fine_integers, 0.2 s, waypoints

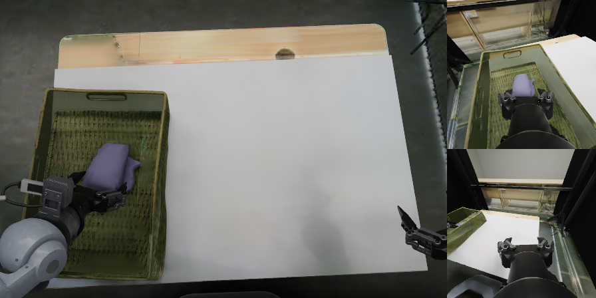R 295 -336 229, 78 19 -59, 24 -97 1, 90. L 402 246 69, 59 -19 -78, -31 -95 1, 89. Camera 117 15 1088, 32 -1 -95, -4 -100 0
29456,-33558,22898,-26924,-3350,-13623,8980,40198,24618,6943,28344,-4402,9900,8921

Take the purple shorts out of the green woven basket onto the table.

29456,-33558,22898,-26924,-3350,-13623,8980,41295,24982,5541,28450,-4301,9895,8941
